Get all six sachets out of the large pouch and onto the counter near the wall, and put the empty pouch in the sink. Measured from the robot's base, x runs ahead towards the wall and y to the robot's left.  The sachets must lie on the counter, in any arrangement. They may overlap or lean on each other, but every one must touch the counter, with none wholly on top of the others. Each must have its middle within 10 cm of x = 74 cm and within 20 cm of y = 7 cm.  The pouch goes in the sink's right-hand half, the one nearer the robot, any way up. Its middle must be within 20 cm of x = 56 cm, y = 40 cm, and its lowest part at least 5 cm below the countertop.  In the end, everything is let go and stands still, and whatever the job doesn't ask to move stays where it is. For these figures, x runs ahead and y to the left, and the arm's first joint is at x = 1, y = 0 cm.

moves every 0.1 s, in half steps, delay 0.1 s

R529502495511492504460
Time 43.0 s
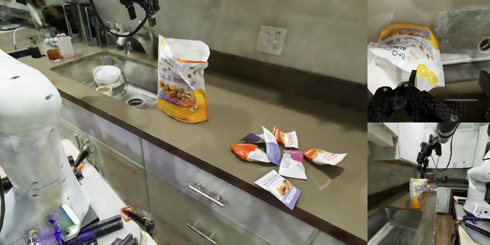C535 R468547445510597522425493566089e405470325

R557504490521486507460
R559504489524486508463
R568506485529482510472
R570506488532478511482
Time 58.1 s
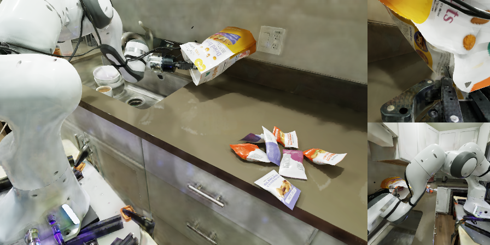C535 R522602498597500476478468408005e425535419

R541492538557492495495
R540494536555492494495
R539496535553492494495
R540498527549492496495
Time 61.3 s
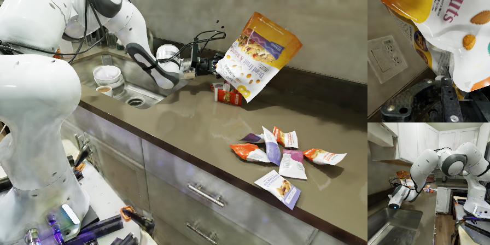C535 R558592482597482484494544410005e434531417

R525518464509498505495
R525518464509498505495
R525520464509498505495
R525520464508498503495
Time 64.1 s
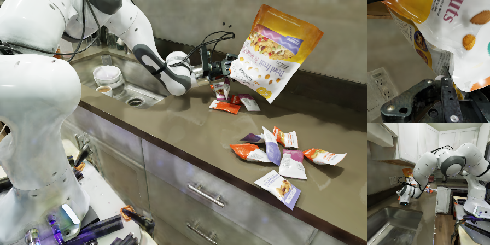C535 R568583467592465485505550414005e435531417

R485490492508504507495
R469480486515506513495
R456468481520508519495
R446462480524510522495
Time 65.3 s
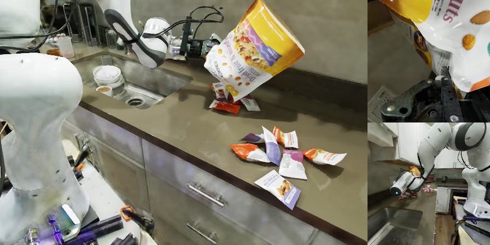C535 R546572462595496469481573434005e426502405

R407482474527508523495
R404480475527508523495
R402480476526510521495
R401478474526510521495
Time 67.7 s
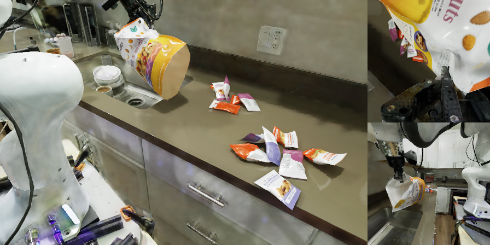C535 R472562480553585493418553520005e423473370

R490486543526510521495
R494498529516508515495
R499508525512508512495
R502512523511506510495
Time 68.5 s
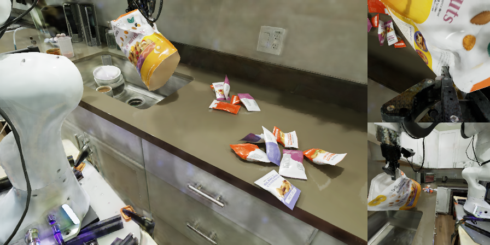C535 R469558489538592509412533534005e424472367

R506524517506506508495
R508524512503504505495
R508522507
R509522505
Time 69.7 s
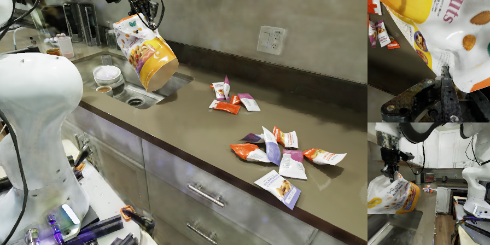C535 R469562491534593511412528538005e425473369

R499492503
R499494503
R500494500
hold
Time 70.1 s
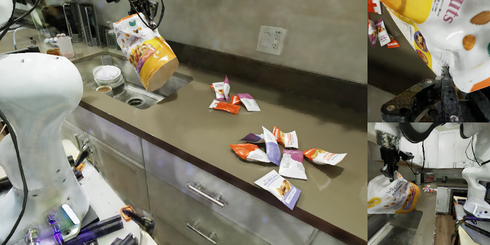C535 R469562492535593511412528538005e425473369

hold
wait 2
R502522519511504510495
R506542539525506519495
R512564557535508526495
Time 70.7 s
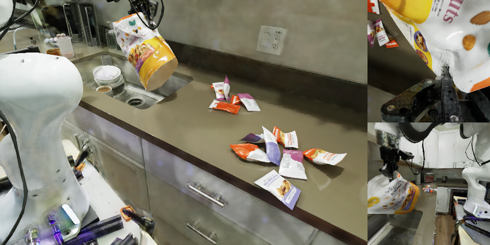C535 R469562493532594514412525540005e425473370

R518582560537508526495
R514570542527506520495
R511574537526506516495
R504576536526504516495
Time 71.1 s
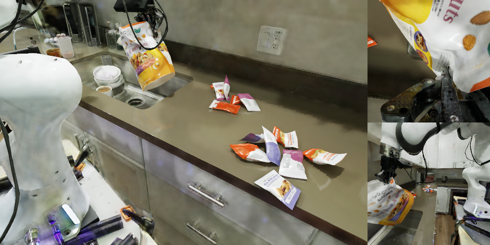C535 R471571501521594528412506547005e427475374

R501566530523502516495
R505576524522502514495
R510584520522502514495
R509586518521502512495
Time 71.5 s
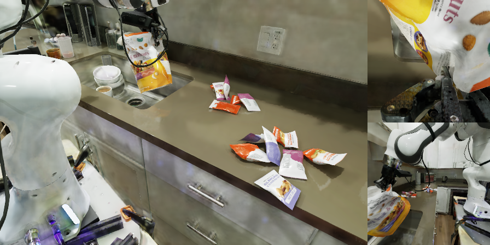C535 R472582506513592538414492550005e429479379

R511594514519502511495
R512596512518504509495
R512596512520504508495
R512598512520504508495
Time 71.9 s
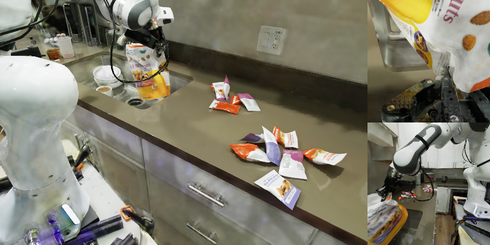C535 R473595509507588547416480551005e433483386

R512600512517502507495
R513590509514502506495
R512582512513502505495
R511572514512500503495
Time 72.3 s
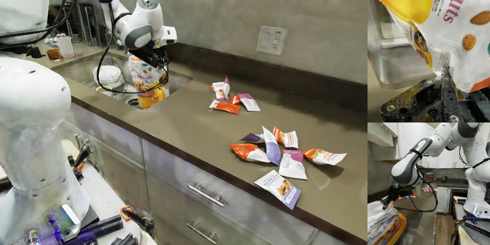C535 R474609509503585553419471551005e443490391

R509562514509500500495
R506550513508500498495
R503542512505500497495
R501536511
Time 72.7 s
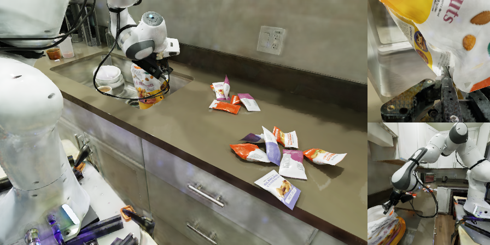C535 R475618510501583556421466551005e452496393

R500530509
R501526506
R500524504
R502524504502498495495
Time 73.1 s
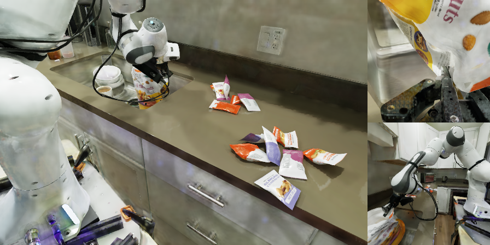C535 R475622511500582557421465551005e455500395

R501526502502498495495
R501522502502498495495
R501516502502498495495
R501510502502496495495
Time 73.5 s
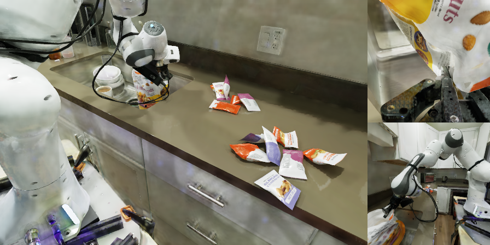C535 R475625511500582557421465551005e457502395

R501506502502496495495
R501504502501496493495
R501506502501496493495
R498506501502498495495
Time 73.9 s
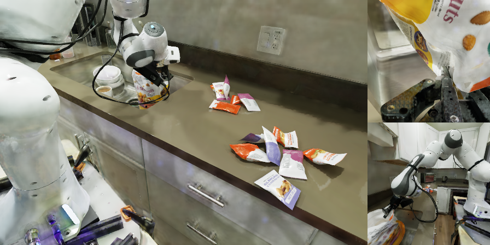C535 R475625511501582557421465551005e457502396

R496506502
R496504500
hold
hold
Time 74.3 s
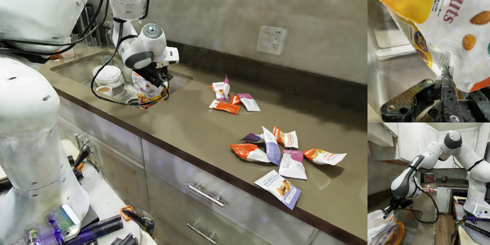C535 R475626512502581558420466550005e458503396

hold
hold
hold
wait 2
R501498497498500501539
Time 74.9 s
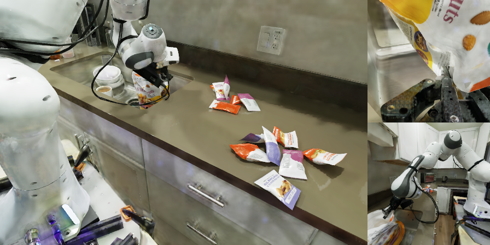C535 R475626512502581558420467550005e458503396

R499498498498500501539
R499498498498500501537
R499498498498500501528
R499498498498500501519
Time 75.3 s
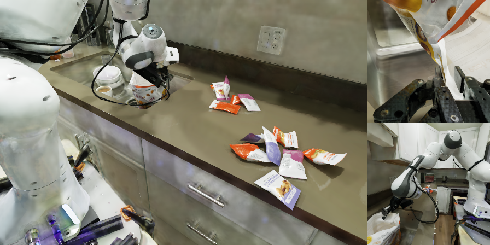C535 R475626512502581558420467550029e458503396

R499498498498500501511
hold
hold
hold
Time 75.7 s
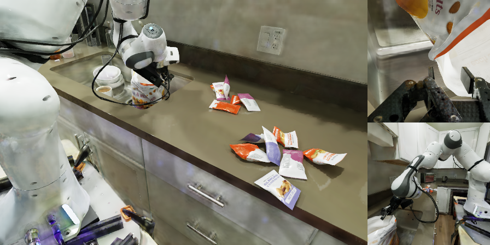C535 R475626512502581558420467550044e458503396

hold
hold
hold
hold
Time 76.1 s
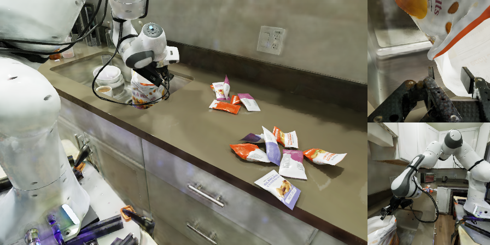C535 R475626512502582558420467550044e457503396

hold
R498466487
R498430477
R500398462
R500376449497502499500
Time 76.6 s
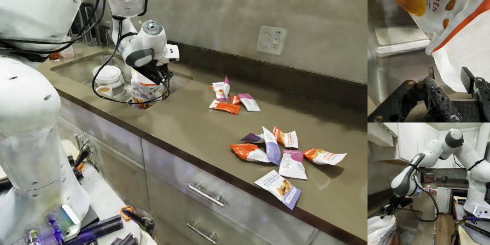C535 R475622512502581558420466550044e455500394

R505372433492506497500
R510376420489510496500
R514382409485514492500
R513386403482518491500
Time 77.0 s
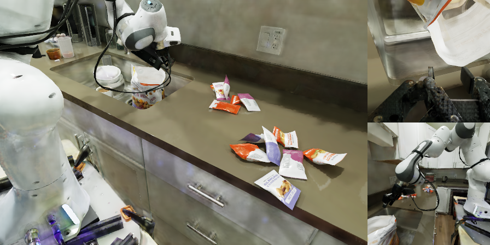C535 R478604505505583556421469553044e446487385

R521396397477520489500
R527404394477522489500
R540418394478522486540
R551428398480520485540
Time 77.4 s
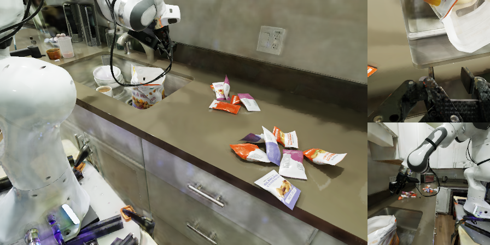C535 R483587492515588545425480563046e433476373

R557446410484514485540
R559458425489510486533
R554470441491506486524
R553478450493504486515
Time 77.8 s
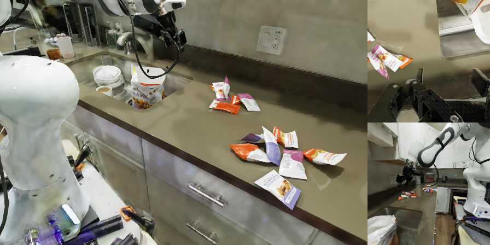C535 R494577478526590536431491572077e432471361

R556480455493502486507
R558480459493502486500
R543484470494500487500
R535486476495500489500
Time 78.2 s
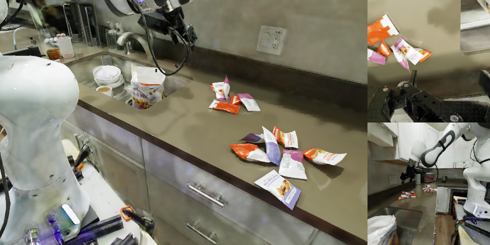C535 R503574470533589531434498575089e432470356

R529488482496498491500
R525490483496498491500
R524490486496496491500
R520492490497496493500
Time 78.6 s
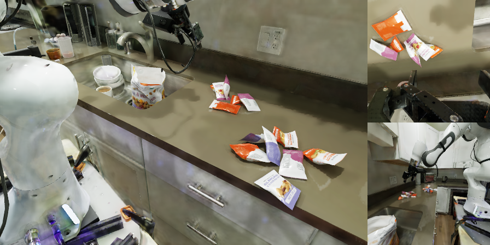C535 R509572466537588529436502577089e433469354

R514492493497496493500
R513494496497496493500
R512494497497496493500
R512494497497496495500
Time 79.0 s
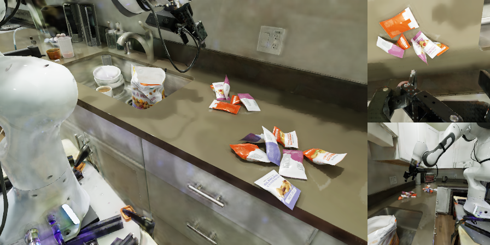C535 R512571464539588528436504577089e433469353

R510494497497496495500
R507496501497496495500
R503496505497494495500
R499498507498494496500
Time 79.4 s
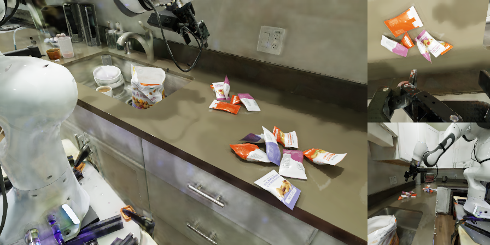C535 R514570462540588527437505578089e433469353

R497498508498494496500
R497498508498494496500
R497498508498494496500
R497500508499494498500
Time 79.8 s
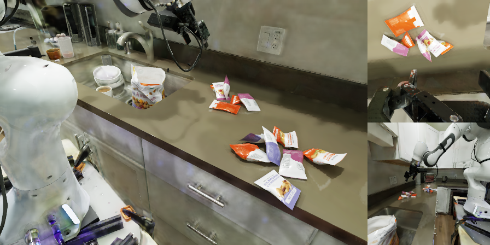C535 R514570462540587527437505577089e433469353

R497500508
R499500507
R501500506
R503500505
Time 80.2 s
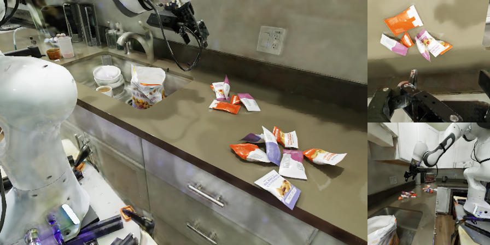C535 R513570463541587527436506577089e433469353

R502500504
R503500505
R503500505
R501500506
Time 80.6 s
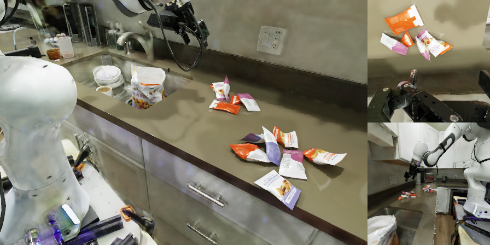C535 R513570463541587527435507576089e433469353

R500500504
R500500504
hold
hold
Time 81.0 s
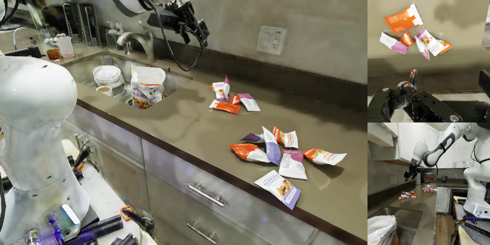C535 R513570463541587528435506576089e433469353

hold
hold
hold
hold
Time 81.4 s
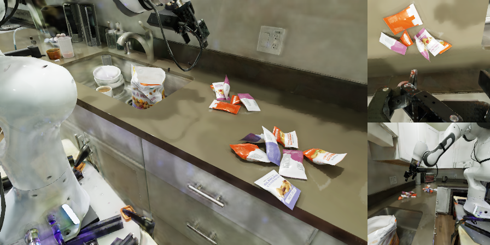C535 R513570463540587528435506576089e433469353

hold
R521524503498490496468
R541546507497482495468
R546552504497480495471
R559564503495478494480
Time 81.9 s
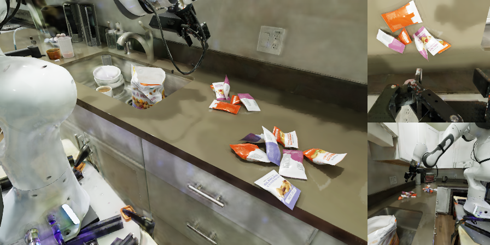C535 R516572464540587530431507572072e434470356

R564568504495474494490
R556556506495476494500
R557558508495474494500
R559562512495472494500
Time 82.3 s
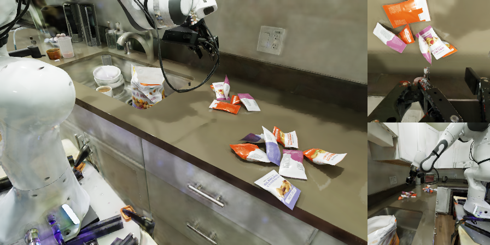C535 R524582464538587532423510563056e438473364

R548552512497474493500
R555556513497474493500
R553554514497474493500
R551550513497476495500
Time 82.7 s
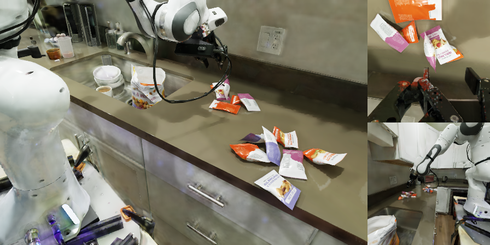C535 R531591465536586535416513553056e444477371

R537534513498482496500
R531526514498486496500
R525520515498486496500
R520518515498486496500
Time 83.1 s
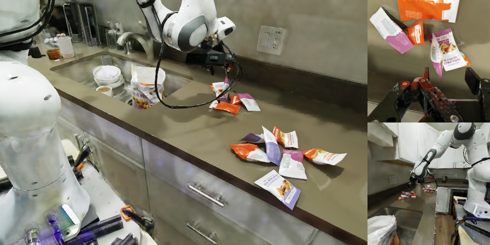C535 R538598465534587537412515544056e451481373

R520516513500488496500
R518514509501490497500
R517512507501492497500
R515512508499492498500
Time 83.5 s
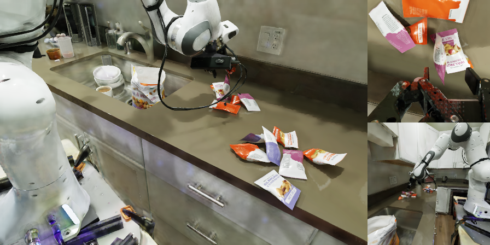C535 R540601466533586538410517540056e455483374

R515510508499492498500
R511510510499492498500
R508504507501494497500
R503500507
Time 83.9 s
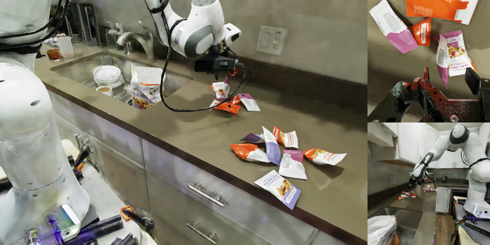C535 R543603467532586539409517537056e458485374

R501498506
R498496505
R498494505
R497494504
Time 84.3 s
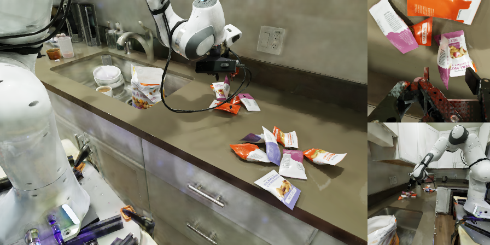C535 R543603467532586539408518536056e459486375

R499494503
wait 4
R503516507
R510534517
R516548523
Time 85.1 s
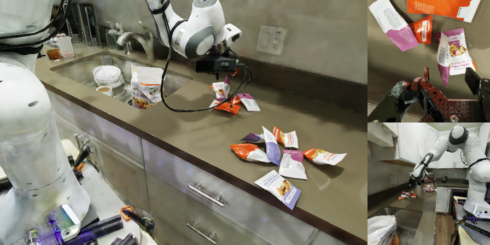C535 R543603468532586540408518535056e460486375

R520554528
R520552528
R515538526
R511530523
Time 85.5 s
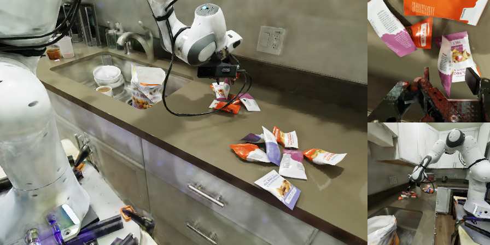C535 R545610470532586540408517536056e463490378

R510524522
R510522520
R510522517
R510522515
